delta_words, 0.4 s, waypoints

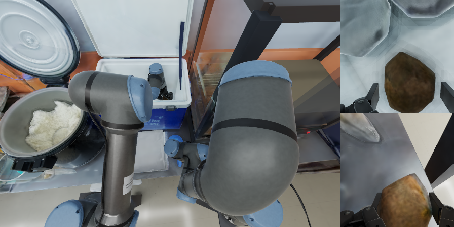R 185 885 146, 54 84 -7, -22 6 -97, 63. L -20 881 584, 14 99 1, -92 13 38, 79. Camera 942, 2 88 47, 100 -3 0

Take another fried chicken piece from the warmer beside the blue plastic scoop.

R left 6 down 25 tipnear 4 tipright 3 close 10 L close 1
